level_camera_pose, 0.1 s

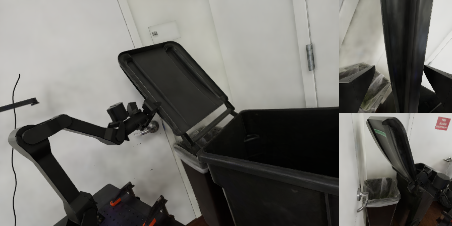R -114 147 749, 69 -7 72, 58 -54 -61, 86. Camera 428, -8 24 97, 95 32 0
R472537437569493572558446439086

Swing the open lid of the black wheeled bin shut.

R472536438569493572558446439086
